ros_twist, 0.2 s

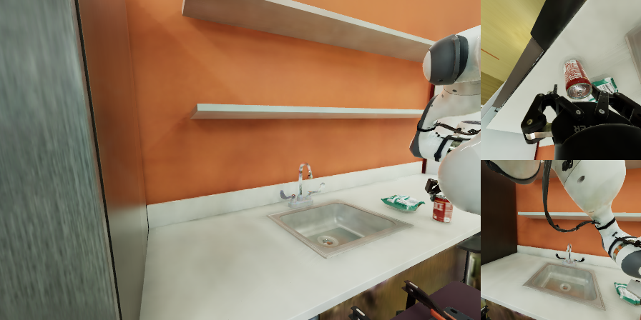R 357 -622 199, 26 -25 -93, 70 71 0, 80. Camera -49 456 513, 92 -37 -13, -38 -93 -4

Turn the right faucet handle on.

twist: {linear: {x: -0.044, y: 0.043, z: 0.170}, angular: {x: 0.00, y: 0.00, z: 0.00}}
gripper: {position: 0.080}
